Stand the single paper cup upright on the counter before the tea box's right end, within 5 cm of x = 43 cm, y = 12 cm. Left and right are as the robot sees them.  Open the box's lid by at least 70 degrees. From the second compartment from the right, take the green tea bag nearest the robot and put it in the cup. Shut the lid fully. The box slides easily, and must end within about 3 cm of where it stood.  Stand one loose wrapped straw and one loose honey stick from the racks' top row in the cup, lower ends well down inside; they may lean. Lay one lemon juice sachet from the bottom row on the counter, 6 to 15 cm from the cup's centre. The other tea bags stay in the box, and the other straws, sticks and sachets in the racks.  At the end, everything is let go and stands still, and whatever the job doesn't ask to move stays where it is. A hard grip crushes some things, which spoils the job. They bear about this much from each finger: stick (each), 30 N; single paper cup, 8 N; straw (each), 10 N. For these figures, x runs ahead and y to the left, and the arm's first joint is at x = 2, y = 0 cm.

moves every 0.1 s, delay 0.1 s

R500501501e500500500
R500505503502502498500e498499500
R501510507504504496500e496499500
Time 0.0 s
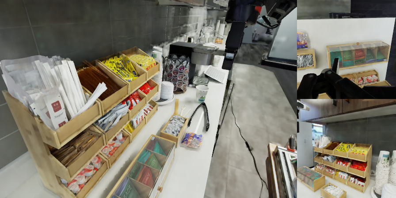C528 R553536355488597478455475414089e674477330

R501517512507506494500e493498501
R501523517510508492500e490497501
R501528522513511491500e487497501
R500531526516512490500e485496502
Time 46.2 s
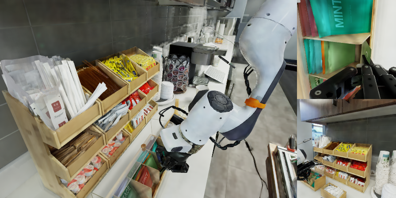C528 R516629352466593516583537458002e613490367

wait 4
R504490499
R508480497
R518469493
R527462490
R537454490
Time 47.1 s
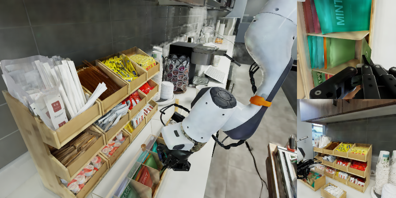C528 R517624350467593516583537459002e617487363

R538457491
R536462500
R538459511504500503499
R539452518504500504499
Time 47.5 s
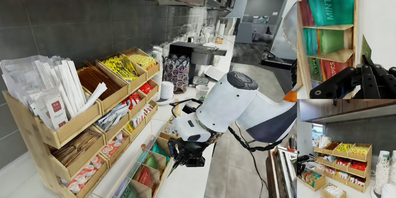C528 R527614346470594514584533458002e630478347

R540441520504500505499e588492432
R540431519503500506499e601497448
R531443512502500506499e583500466
R521461504501500505499
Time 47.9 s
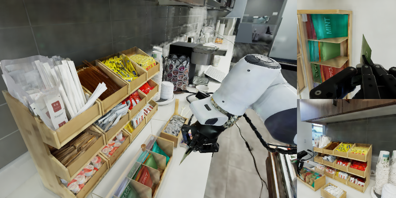C528 R537602352469594517584535458002e647475329

R512482500
R507496499
R502501499
R500502499497500499499
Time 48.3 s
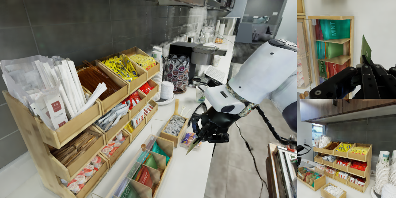C528 R541595353466592519583539459002e660476324

R498501499
R498501498
R497501498
R497501498
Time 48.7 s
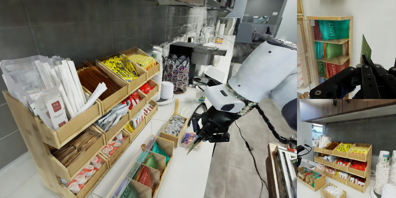C528 R542595353466592518583538459002e660476324

R497501498
R497500499
R497499499
R498499500
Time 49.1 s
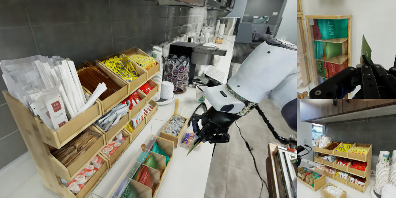C528 R542595352466593517583538459002e660475325

hold
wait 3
R499499502500501501499e499500500
R496498508498505501499e496499502
R490495517495512501499e490498506
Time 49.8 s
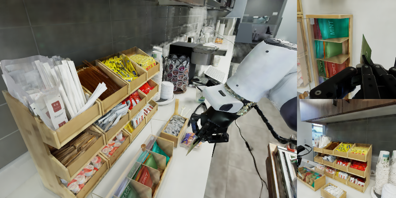C528 R541595352467593517583537458002e659475325

R484493528491521502499e482497510
R479491542488529502499e474497515
R475490556486537502499e467497521
R473490570484544503499e462497527
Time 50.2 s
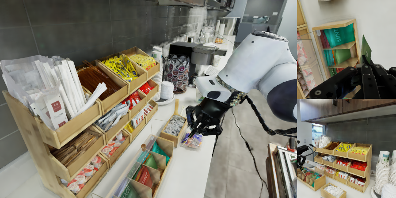C528 R538592360468593515572535440002e656475328

R474490582482549503499e459499533
R477492595480554503499e457501539
R483493606479558504499e458503545
R491494617478562504499e460506551
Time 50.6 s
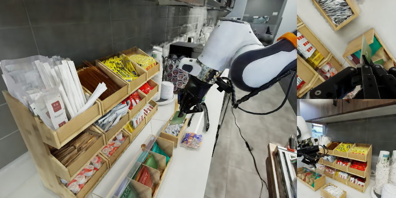C528 R532588385472595513532522408002e646474336

R502496625478564504499e463509556
R513499631478566504499e467513559
R525501634479566504499e472516560
R537504634480566503499e477519561
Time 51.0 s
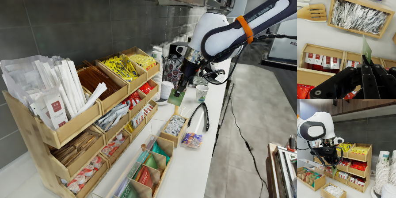C528 R536586423475596509468501405002e638476351

R549506631481565503499e484522563
R558507624482563504499e491524562
R565508615484560504499e497525559
R570509604485557503499e501525555
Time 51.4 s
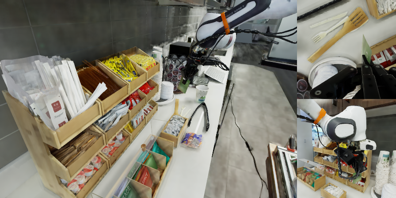C528 R554587462477597507417484446002e634482367

R571509592487553503499e504525550
R568508580488548502499e506524544
R562508567490542502499e507523538
R553506553492535502499e508520532
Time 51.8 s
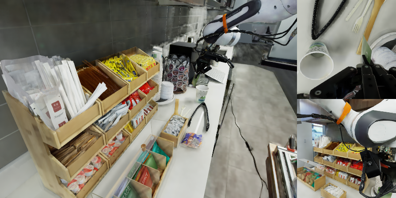C528 R578590490478597507402479497002e635488381

R540505540493528501499e507516525
R526503526495519501499e505512517
R511500516497512501499e502508511
R502499508498508501499
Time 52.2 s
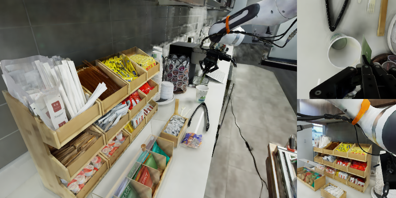C528 R591592502479598506405478523002e637492388

R499498504499505500499
R500498502499504500499
R500498502499504500499
R500499502499504500499
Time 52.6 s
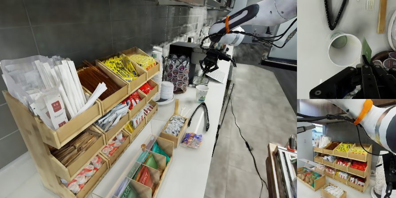C528 R591592503479597506406478525002e637493389

R500499502499503500499
hold
hold
hold
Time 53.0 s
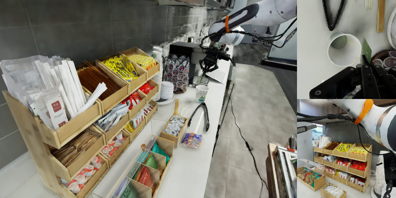C528 R591592503479597506407478528002e637493389

hold
R502500500
R502500500
R502500500
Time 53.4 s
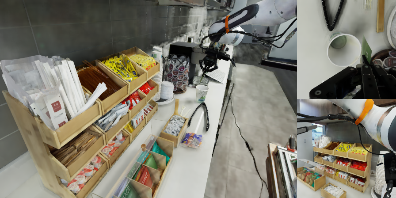C528 R591592503478597506407478529002e637493389

hold
hold
hold
hold
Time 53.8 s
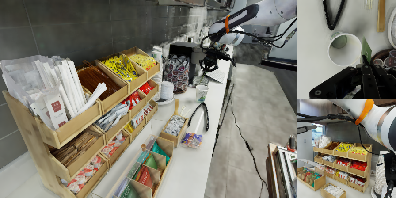C528 R591592504479598506407478529002e638494390

R509511504
R517522509
R523531513
R519540512
R511545512
R502546509503498501499
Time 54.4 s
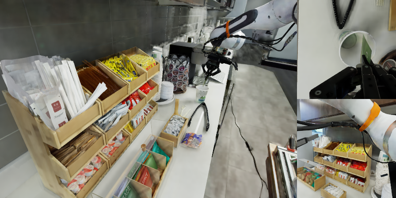C528 R598600505480598504407480530002e639496393

R496542507503498501499
R495535505503499502499
R496522504504499502499
R497516504504499502499
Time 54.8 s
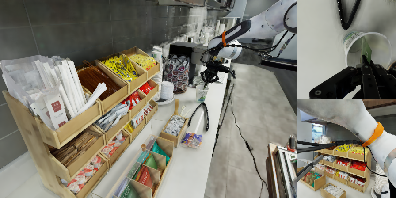C528 R598613506481598503407481530002e638501397

R498513503504499502499
R498513502503499502499
R498513502503499502499
R498513502503499502499
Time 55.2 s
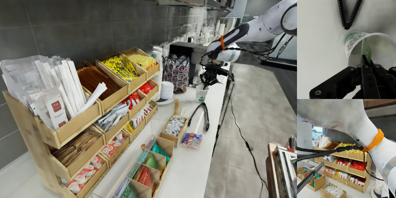C528 R598617506481598504406481530002e637503399

R498512502503499502499
R498511502503499503499
R498511502503499503499
R498508502503499502499
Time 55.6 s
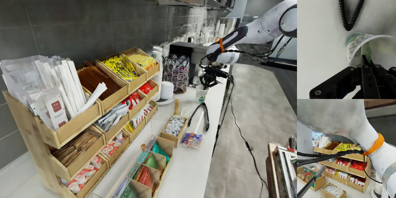C528 R598620506481598503406481530002e637504400

R498505502503499502499
R498503502503499502499
R498501503504499502499
R498501503504499502499
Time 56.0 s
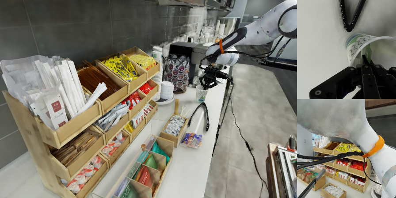C528 R598622506481598503406481530002e637505401

R498501502503499502499
R499502500
R500502499
hold
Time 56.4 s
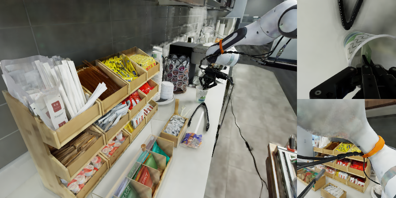C528 R597622507479598505407479529001e637505401

hold
hold
R500498499
R501498499
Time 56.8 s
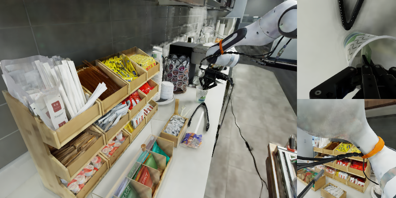C528 R597622507479598506407478528001e637505401

R501498499
R501498499
R500498499
R500498499
R501498499
R501498499
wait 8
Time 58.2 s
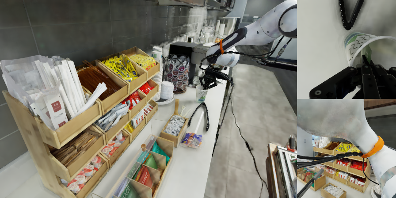C528 R598622507479598506407478528001e637504400

hold
R500500500500500500514
R500500500500500500513
R499500500500500500511
hold
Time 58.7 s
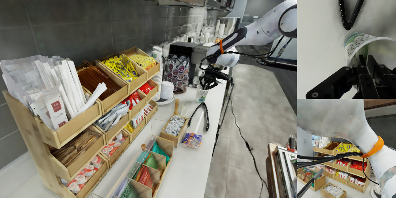C528 R598622507479598506407478528014e637504400

hold
hold
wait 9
R500477500
R500454500
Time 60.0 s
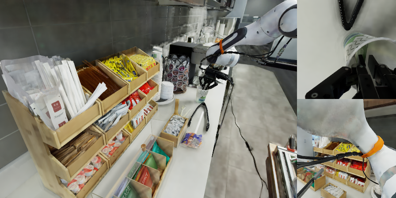C528 R597622507479598506407478528014e637504400

R496445491503501498540
R492445482507502496540
R492465477512502491540
R494484475517503488540
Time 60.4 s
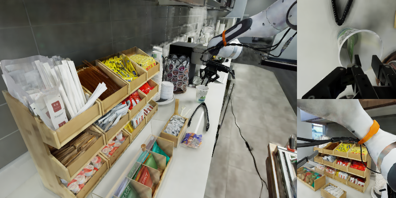C528 R596607506480597511407478528031e637498394

R496498477520503486540
R497505478522503486540
R497504480523503486535
R496502482523503487526
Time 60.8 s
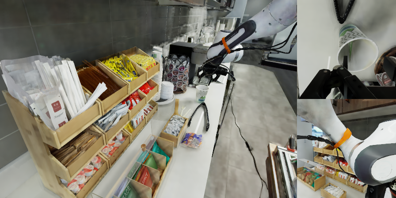C528 R594606501495595530405486527067e632491384

R494500482523502488517
R492499483522502489508
R492499487516501494500
R491500491514500494500
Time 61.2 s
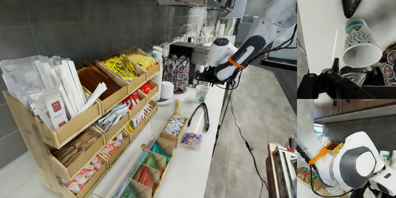C528 R594606496510585551404494528089e624489376

R492501496514500493500
R492503498515500492500
R489505498515499492500
R487505498516499491500
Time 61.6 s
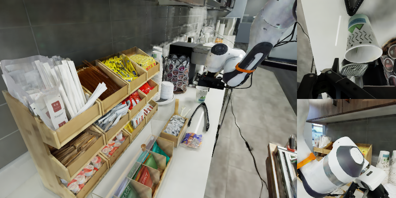C528 R593605492516577562405496530089e616489368

R488505499516499490500
R489504502513498492500
R490504505508497494500
R493504507505497496500
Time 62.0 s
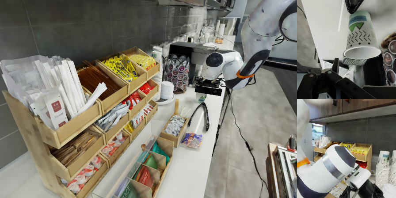C528 R592606490523567570405499532089e603494361

R495502508503497497500
R494500509502496498500
R492500508502496498500
R492501507501496499500
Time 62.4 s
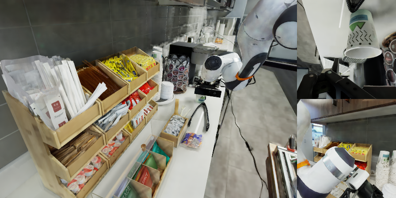C528 R592606490524565572405500532089e600497359

R494502505
R497502504
R500502503
R501501502
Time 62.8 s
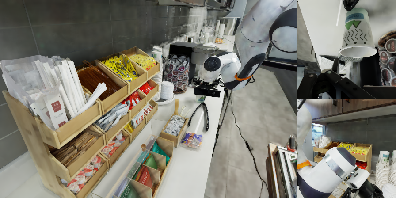C528 R590606491522564573404501529089e598498359

hold
hold
hold
R499501498
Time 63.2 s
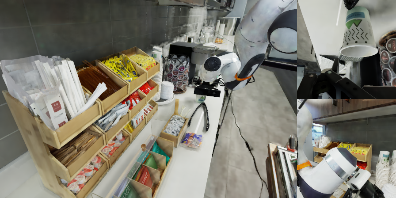C528 R590606492522564573404500529089e598499360

R498501498
R499500498
hold
hold
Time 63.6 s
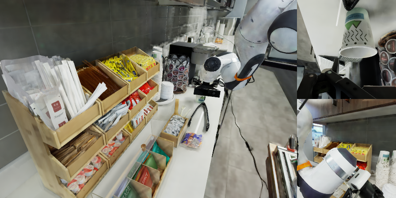C528 R590607492522564573404500529089e598499360

hold
hold
hold
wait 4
R501501499
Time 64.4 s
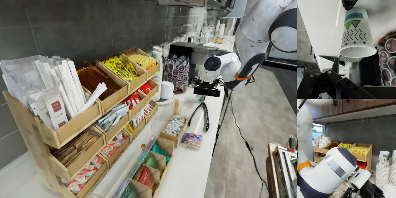C528 R590606492522565573404500529089e598499360

R502501499
R504514505
R506527512
R506532516
R505539524
R503540528
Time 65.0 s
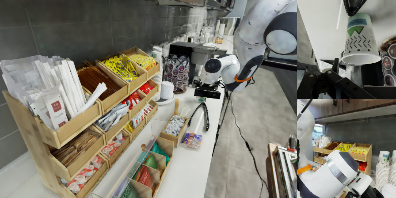C528 R592612493522566572404500529089e597501363

R501540529503500499500
R499530523503500499500
R498524524
R497518524
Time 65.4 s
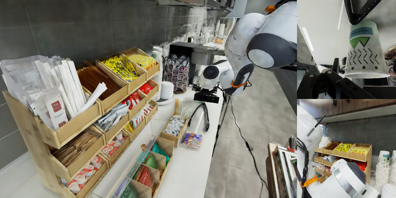C528 R594621498523566572405501530089e592510369

R498515524
R499512520
R499511518
R498511516
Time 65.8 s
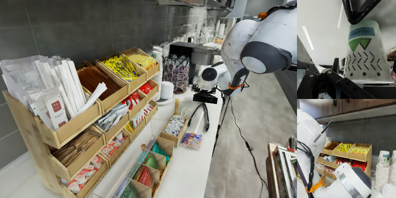C528 R595623503524565572405501530089e590515372

R497511515
R498511515
R498511515
R499511515
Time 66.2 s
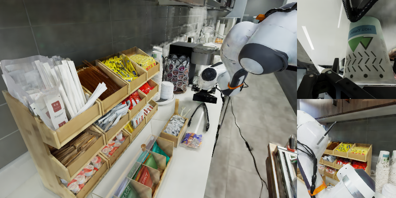C528 R596624505524565572405500531089e591516374

R498510513
R497509510
R496508507
R495508506
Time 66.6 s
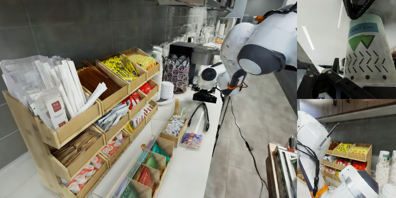C528 R596624507524565572405500531089e591517376

R496508505
R497508505
R499506504
R500502503
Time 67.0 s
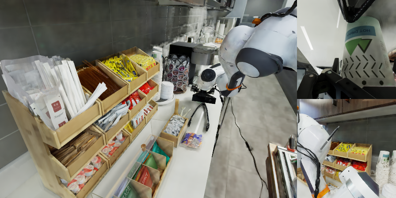C528 R595627508523565573405500530089e590519377

R501498502
R501496501
R501496500
R501497499
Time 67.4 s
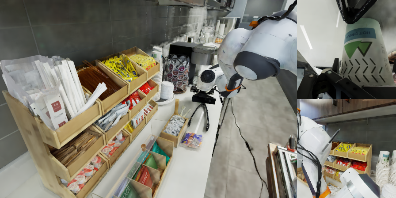C528 R595627509523564573404500529089e589521377

R500498498
R500499498
R500499498
R500499498
R500499498
R500499498
R500499498
R500499498
R500499498
R500499498
R500499498
R500499498
R500500498
R501500498
R501500498
R501500498
hold
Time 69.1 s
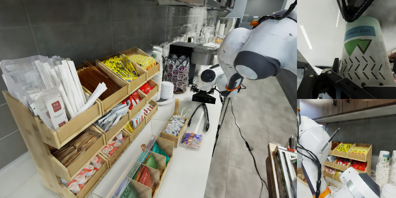C528 R595627509522564573404500529089e589521377

hold
hold
hold
R501500501500500500493
R501500501500500500493
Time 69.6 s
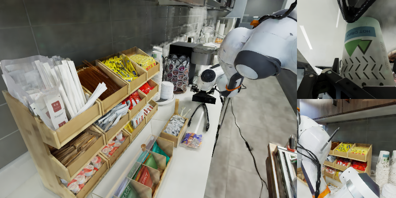C528 R595627509522565573404500529088e589520377

R501500501500500500495
hold
hold
hold
